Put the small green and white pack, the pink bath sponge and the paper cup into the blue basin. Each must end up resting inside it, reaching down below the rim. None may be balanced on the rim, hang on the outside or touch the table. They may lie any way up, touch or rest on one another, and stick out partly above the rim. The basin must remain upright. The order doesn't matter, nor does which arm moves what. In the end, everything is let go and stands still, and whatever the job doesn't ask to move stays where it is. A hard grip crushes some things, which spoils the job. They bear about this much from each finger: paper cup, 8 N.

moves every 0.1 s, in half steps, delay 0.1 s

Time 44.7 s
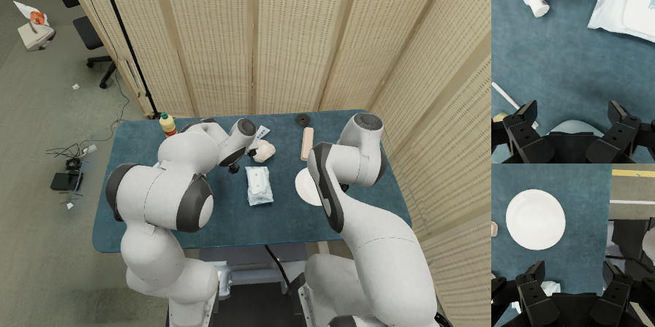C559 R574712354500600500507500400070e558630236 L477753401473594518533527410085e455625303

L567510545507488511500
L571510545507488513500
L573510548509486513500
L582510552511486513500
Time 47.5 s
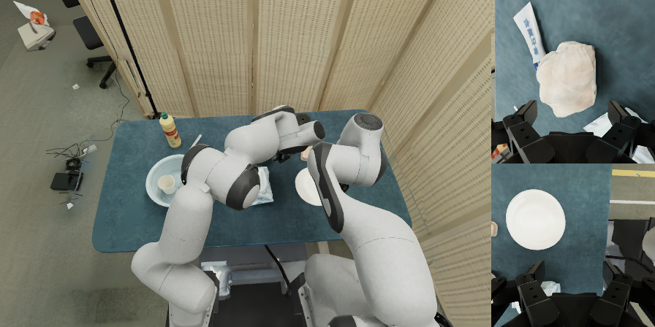C559 R574712354500600500507500400070e558630236 L523761422452583529546552428085e482650328

L501508518506496504500
L501508512
L502506506
hold
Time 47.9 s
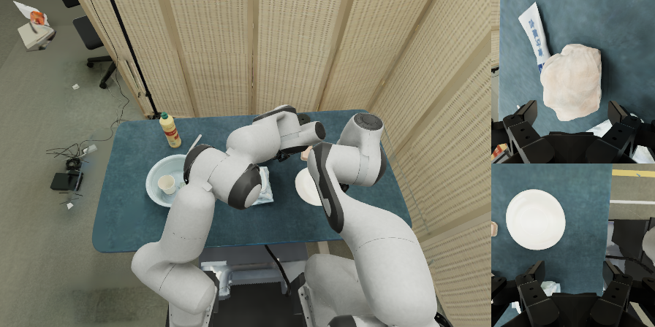C559 R574712354500600500507500400070e558630236 L523762424450581530546554430085e482652329

hold
L498496500
L498496498
L498496498
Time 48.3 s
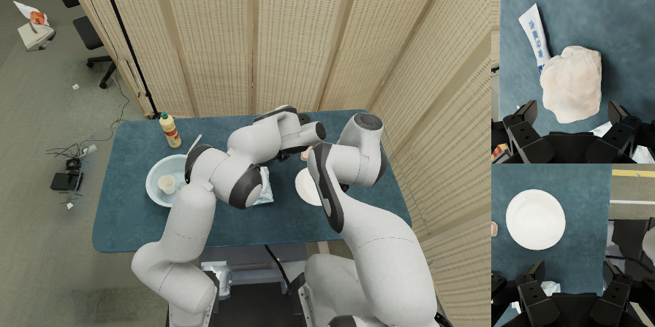C559 R574712354500600500507500400070e558630236 L523763424449581530546555430085e483653330

L498498496
L498498496
L498498496
L498498496
L498498496
L498498496
L498498496
L498498496
L496498496
L496498496
L496498498
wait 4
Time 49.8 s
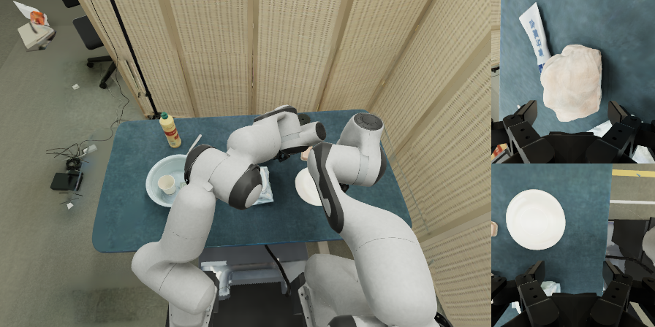C559 R574712354500600500507500400070e558630236 L523762424449581530546555430085e483653329

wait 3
L496500502498496498500
L490498503498490498500
L479514508498490498500
L473532512498492498500
L471548516498494498500
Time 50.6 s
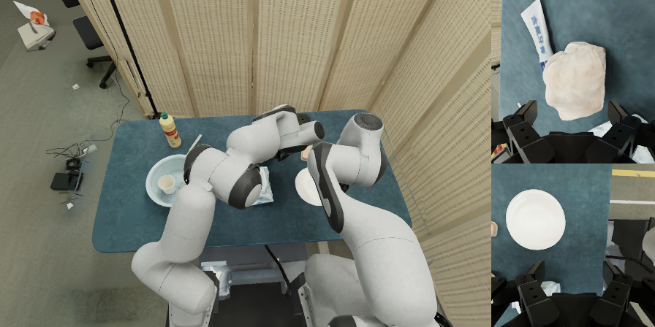C559 R574712354500600500507500400070e558630236 L521762425448580529547555431085e482653330

L473560516498496498500
L483560517
L491552517
L501538516
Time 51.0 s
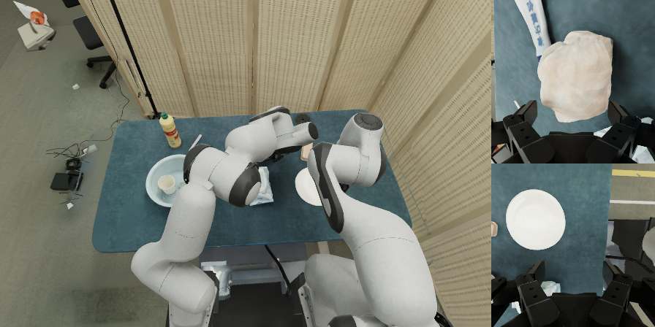C559 R574712354500600500507500400070e558630236 L515767425446580527548555431085e482654331

L507526515
L509518515502500494500
L511514515502500494500
L509514515502500494460
